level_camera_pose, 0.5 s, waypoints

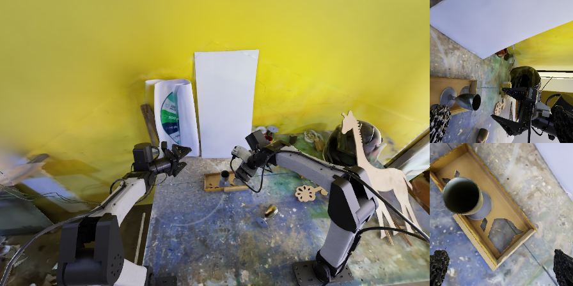R 113 673 463, -38 88 28, 53 -4 85, 93. L -132 583 464, 73 32 60, 34 -94 8, 93. Camera 810, -1 73 68, 100 2 0
R528668366462588528553496585093 L467646366573532560534406508093

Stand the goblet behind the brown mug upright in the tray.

R544669379456576548567491574094 L468640362569522569547414480094
